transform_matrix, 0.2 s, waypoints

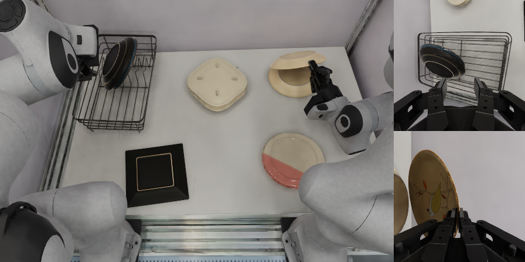R 545 -368 156, 96 27 9, -8 -3 100, 4. L 423 323 336, 44 -7 -89, -90 -1 -45, 42. Camera -154 5 973, 48 3 -87, -1 -100 -4
right matrix: -0.271 -0.083 0.959 0.545 0.963 -0.031 0.269 -0.368 0.007 0.996 0.088 0.156; gripper: 0.004
left matrix: -0.023 -0.895 0.445 0.423 -0.998 -0.009 -0.069 0.323 0.066 -0.445 -0.893 0.336; gripper: 0.042

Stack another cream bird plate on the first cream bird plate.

right matrix: -0.263 -0.117 0.958 0.549 0.965 -0.019 0.262 -0.370 -0.013 0.993 0.118 0.132; gripper: 0.000
left matrix: -0.021 -0.895 0.446 0.423 -0.998 -0.011 -0.068 0.323 0.065 -0.446 -0.893 0.336
